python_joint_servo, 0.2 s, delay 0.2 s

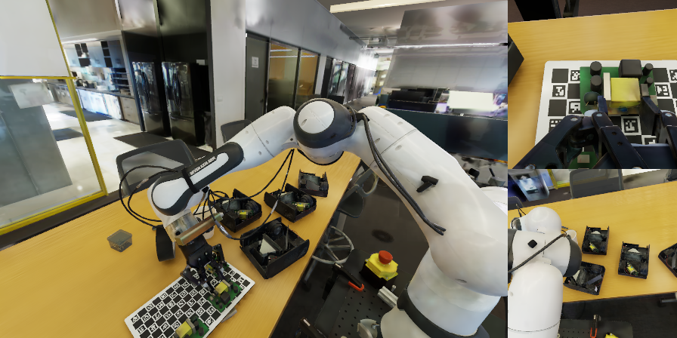R joints -11 62 41 -83 -20 88 33, 449 222 43, -73 -6 -68, -5 100 -4, 35. Camera 117 462 603, 59 -68 -42, -74 -67 4
arm.servo_j([-0.194, 1.078, 0.721, -1.455, -0.343, 1.538, 0.581])
arm.gripper.move(0.035)

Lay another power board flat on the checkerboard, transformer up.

arm.servo_j([-0.171, 1.110, 0.709, -1.419, -0.312, 1.523, 0.570])
arm.gripper.move(0.000)
